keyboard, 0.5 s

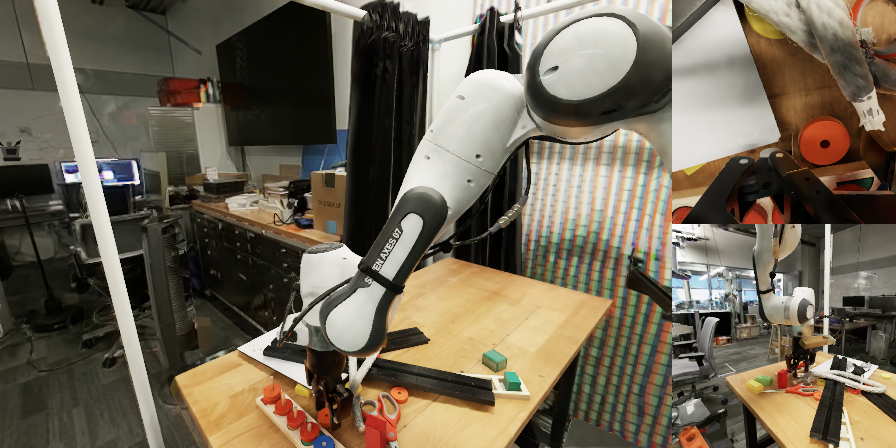R -30 517 532, 0 100 0, 55 0 -83, 51. Camera 530, -1 24 97, 100 3 0

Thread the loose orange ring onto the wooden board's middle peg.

> x1
